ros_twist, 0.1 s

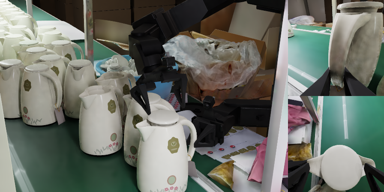R 517 159 242, 1 64 -77, 100 -2 0, 99. L 431 166 121, 90 44 -8, 44 -90 0, 21. Camera 1036 1059 664, -42 -83 -35, -89 45 0

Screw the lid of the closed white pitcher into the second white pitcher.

right_twist: {linear: {x: -0.001, y: 0.008, z: -0.021}, angular: {x: 0.00, y: 0.01, z: 0.71}}
right_gripper: {position: 0.100}
left_twist: {linear: {x: 0.000, y: 0.000, z: 0.000}, angular: {x: 0.00, y: 0.00, z: 0.00}}
left_gripper: {position: 0.000}
